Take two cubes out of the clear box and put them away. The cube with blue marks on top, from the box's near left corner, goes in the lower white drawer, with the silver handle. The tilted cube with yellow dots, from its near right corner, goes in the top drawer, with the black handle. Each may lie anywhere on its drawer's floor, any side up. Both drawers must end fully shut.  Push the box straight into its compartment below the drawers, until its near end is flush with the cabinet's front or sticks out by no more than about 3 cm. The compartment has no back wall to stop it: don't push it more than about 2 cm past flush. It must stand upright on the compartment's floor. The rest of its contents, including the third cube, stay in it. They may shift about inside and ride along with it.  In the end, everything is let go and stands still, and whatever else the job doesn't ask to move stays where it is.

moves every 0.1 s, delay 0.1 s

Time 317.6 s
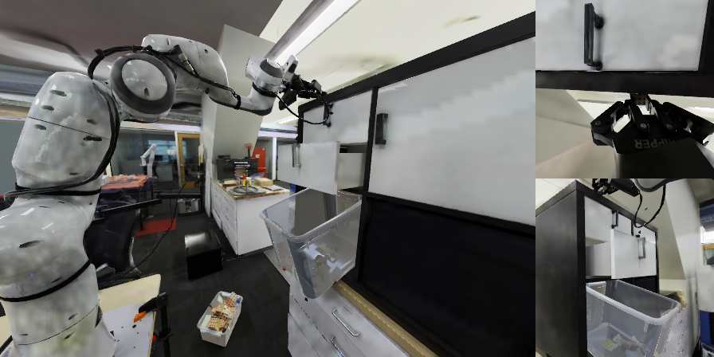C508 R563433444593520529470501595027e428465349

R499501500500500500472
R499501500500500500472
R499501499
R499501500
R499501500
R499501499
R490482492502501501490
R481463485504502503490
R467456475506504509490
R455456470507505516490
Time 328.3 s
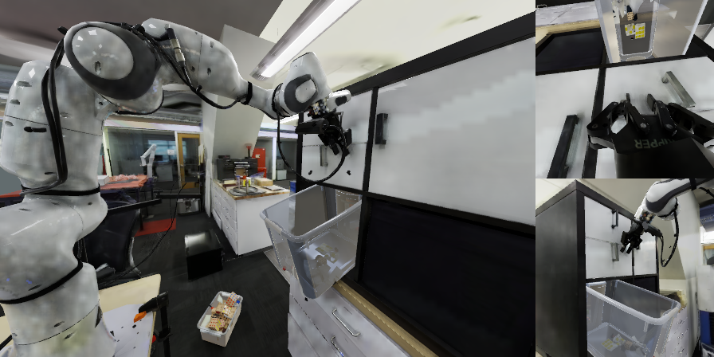C508 R572498406554579529461492592043e429462337

R505498503
R505498504
R505498504
R495499498
R484500492500500500500
R454519485497498507536
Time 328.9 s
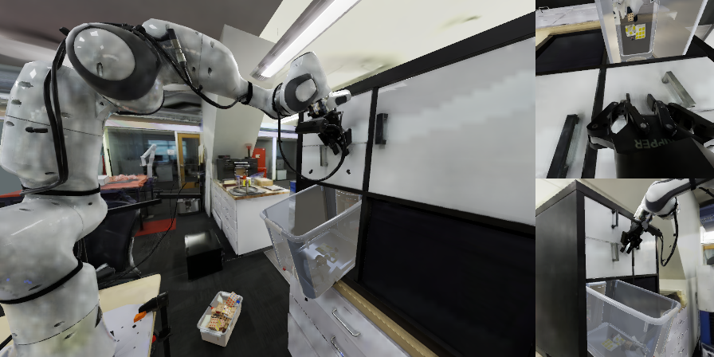C508 R572498406553580529462493592043e429462337

R424539479493496514536
R398561475490495519533
R383572473489493522524
R386572472490493520516
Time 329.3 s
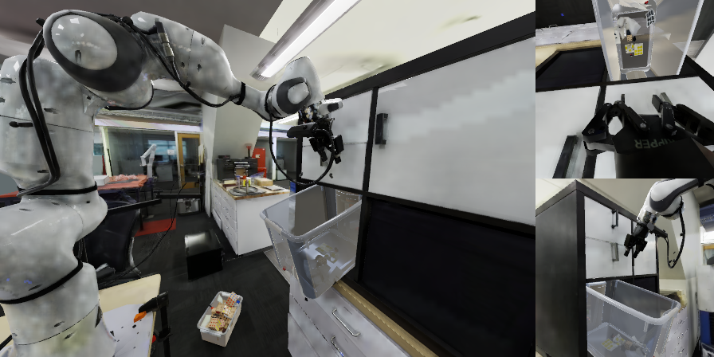C508 R559508403543587524461494592068e423459335

R393569470491493518507
R400565469492493515500
R404563469492494514500
R408560469492494512500
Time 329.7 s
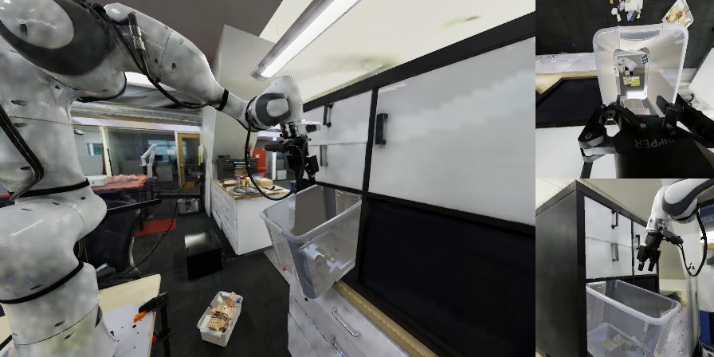C508 R534528397526595516458497591079e411455332

R412558469492493511500
R418559470493494508500
R424561470493494506500
R430572472494495505500
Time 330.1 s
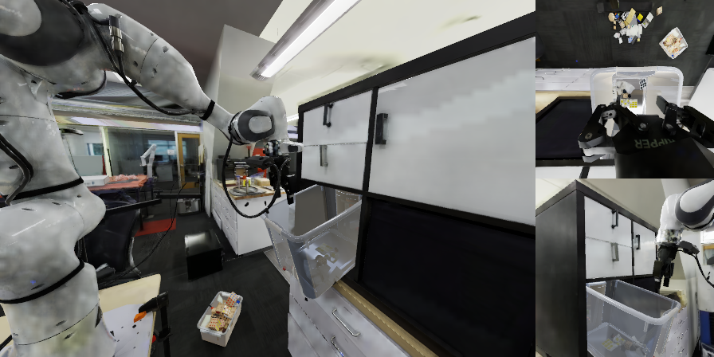C508 R514545392515598509454499589079e403453329

R434582473494496506500
R447575476495498505500
R459564479497499504500
R483538486
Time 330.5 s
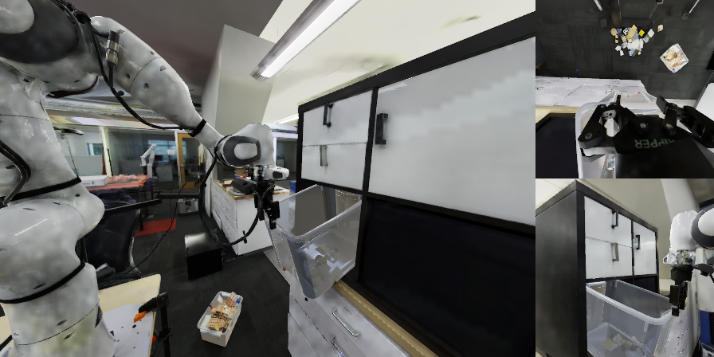C508 R500566387508600504451501587079e401453329

R501519491499501501500
R512505496499501501500
R517499499498502502500
R517495501499501501500
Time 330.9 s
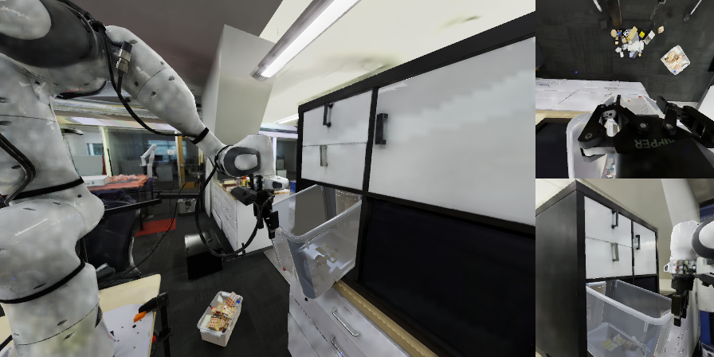C508 R502571387508600503452501588079e405453331

R514492502
R512488501500500500500
R509485500500500500500
R508484499500500499500
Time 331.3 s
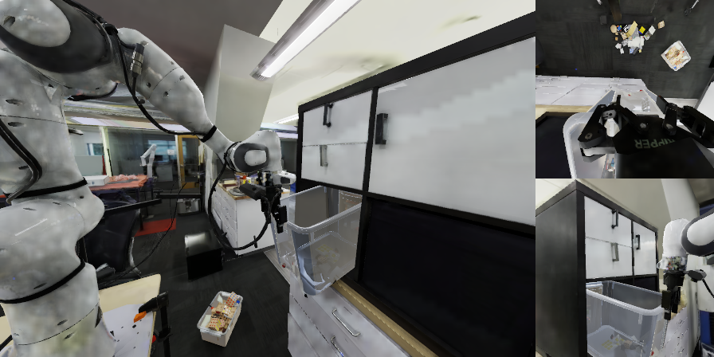C508 R508568391509599504452501588079e408454332

R507484499500500499500
R509485499500500499500
R511486500501500498500
R520483505502500496500
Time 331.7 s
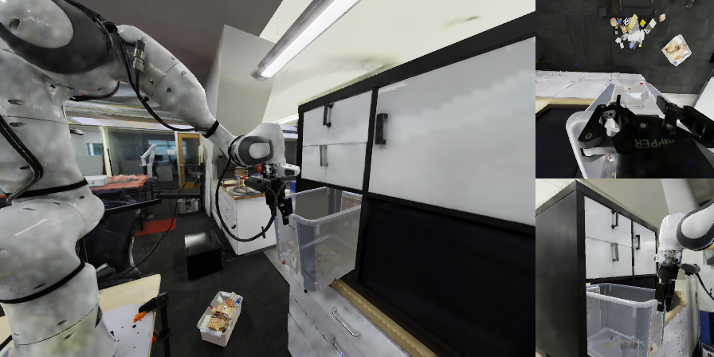C508 R514561394513599506452501588079e409454332

R527480510503500494500
R535486517504500492500
R541494524504500491500
R547502528505500490500
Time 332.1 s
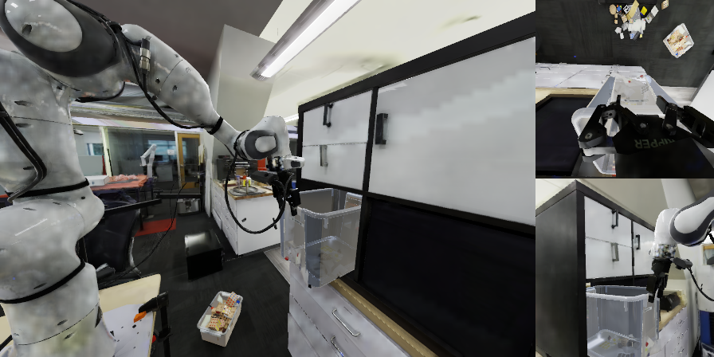C508 R523555398520598510452501588079e412455334

R550508531505500490500
R551509532505500491500
R552508531505500491500
R552505531505500491500
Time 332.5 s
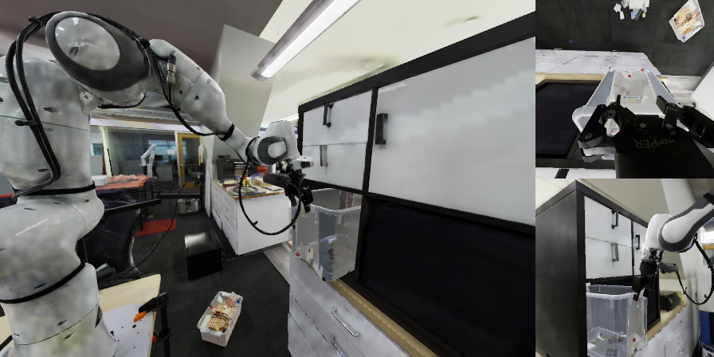C508 R538555407530594515452501588079e422459338

R552504531505500490500
R552503531505499490500
R551502531505499490500
R545501527505499491500
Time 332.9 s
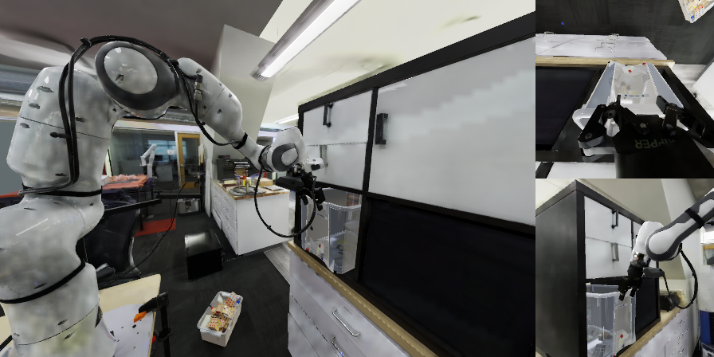C508 R553556417539590520452501588079e433465343

R540500524504500492500
R524500514502500495500
R512499506
R503498501500500499500
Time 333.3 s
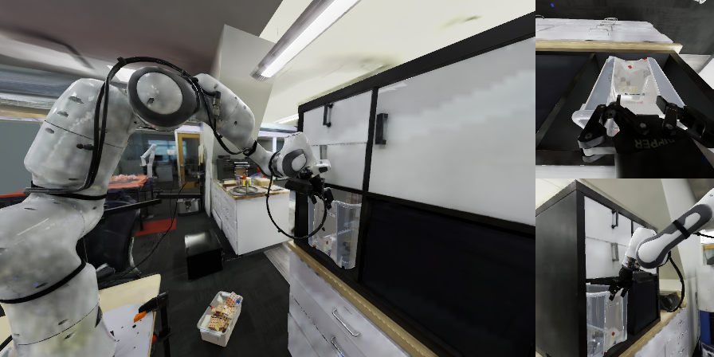C508 R564557424544587524452500588079e440471347

R499497498
R497497497
R497497497
R496497497
R496497497
R496497497
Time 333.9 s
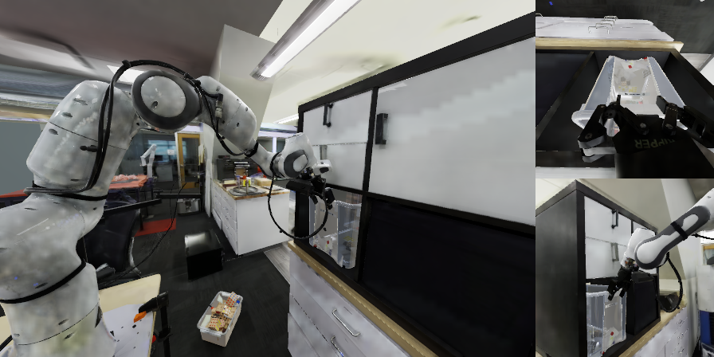C508 R565557424544586524453500588079e441472347

R496497497
R496497497
R496497497
R496497497
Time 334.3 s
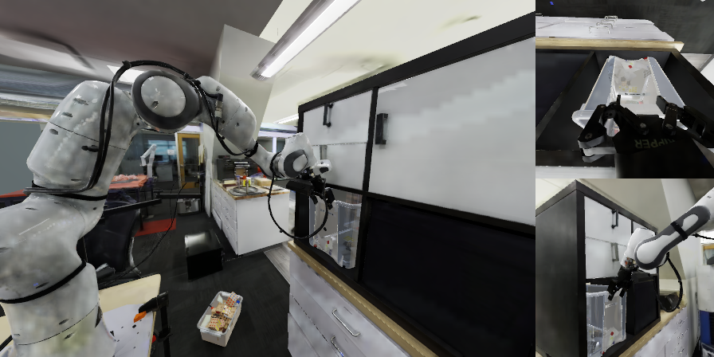C508 R565557424545586523453501588079e441472347

R496498497
R496500498
R497501498
R497503499
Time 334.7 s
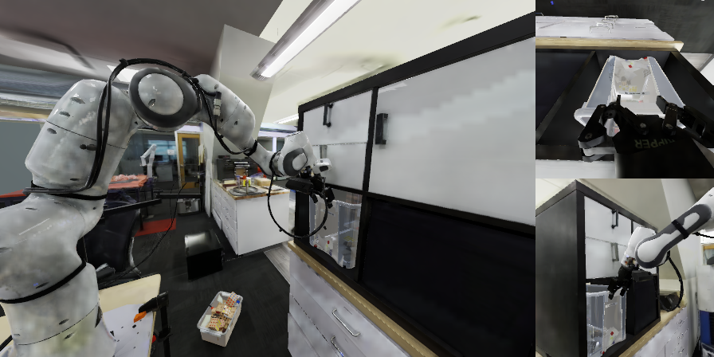C508 R564556424545586523453501588079e440471347

R498504499
R499504500
R500503500
hold
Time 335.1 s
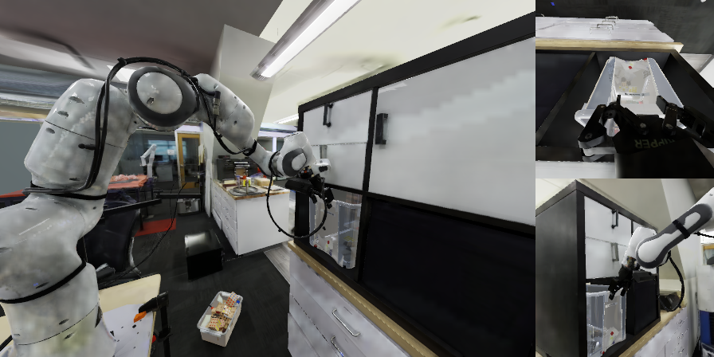C508 R564556423545586523453501588079e440471347

hold
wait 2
R486489493
R470479485502500499500
R446468472
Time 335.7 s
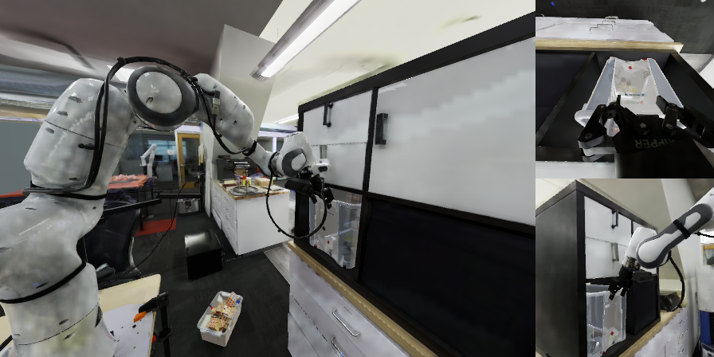C508 R563556423545586524452501588079e438470346

R425460460
R428468461500499502500
R438479467498499503500
R458490477498499503500
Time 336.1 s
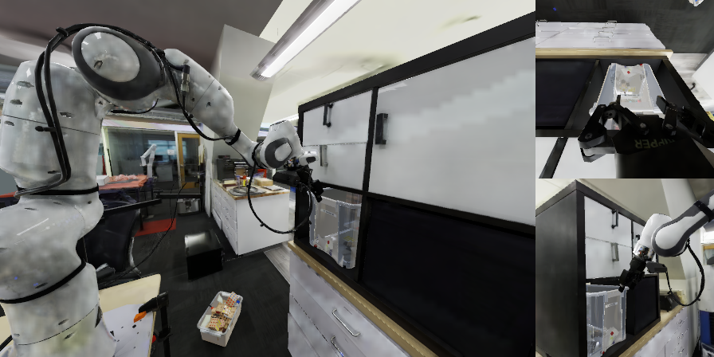C508 R548546415546585525453499588079e425460340

R474498485498499502500
R486502492498498502500
R492502496
R496501498
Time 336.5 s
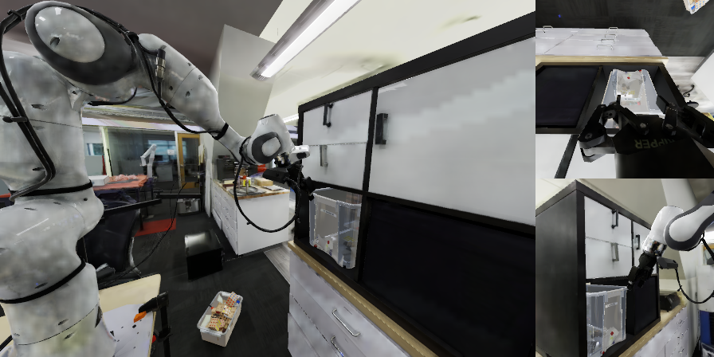C508 R540544410545586524453500588079e416457336

R497500499
R497499499
R497499500
R498499500
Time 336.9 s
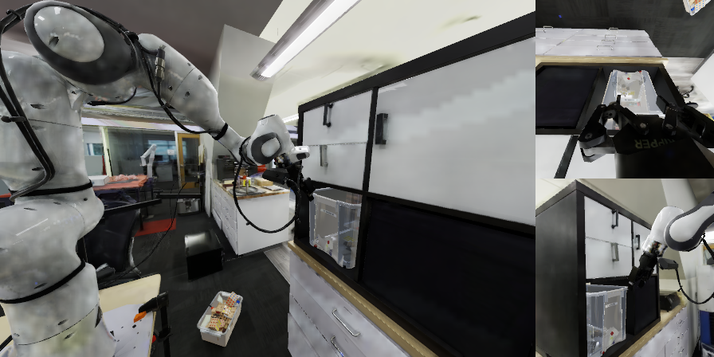C508 R540544410545586524453500588079e416456336

R498499499
hold
hold
hold
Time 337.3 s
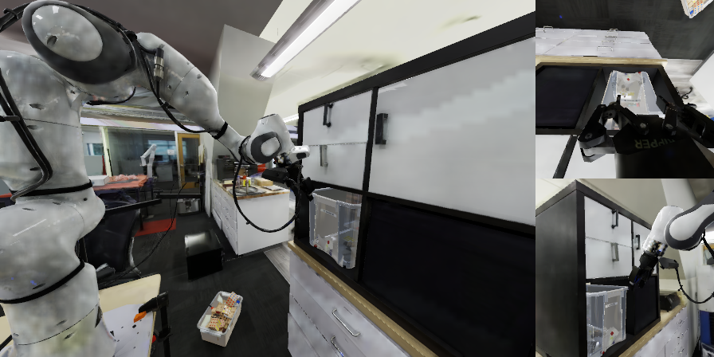C508 R539544410544587524452500588079e416456335

hold
hold
hold
hold
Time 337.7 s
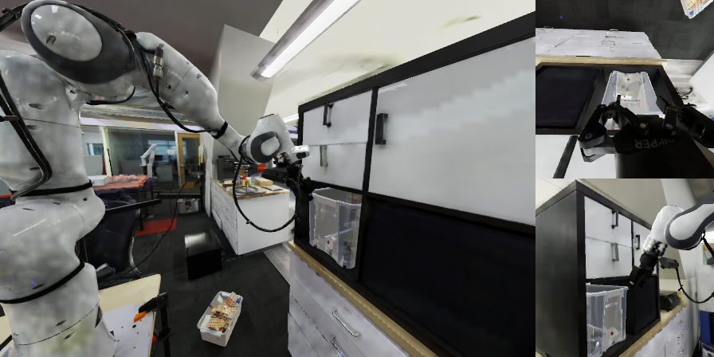C508 R539544410544587524452500588079e416456335

hold
hold
hold
hold
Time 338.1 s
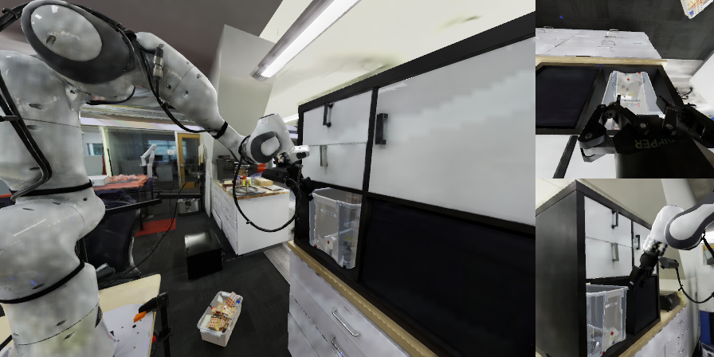C508 R539544410544587524452500588079e416456335

hold
hold
hold
hold
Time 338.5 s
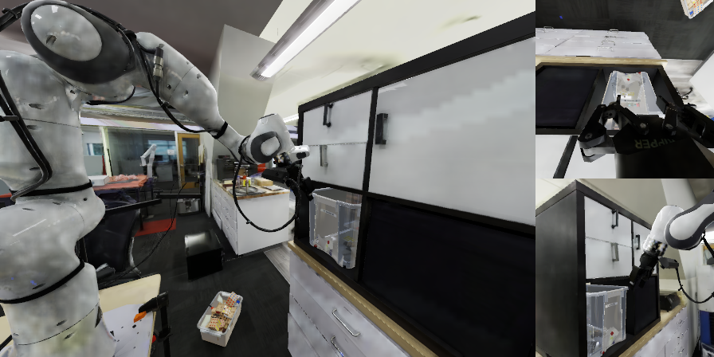C508 R539544410544587524452500588079e416456335

done
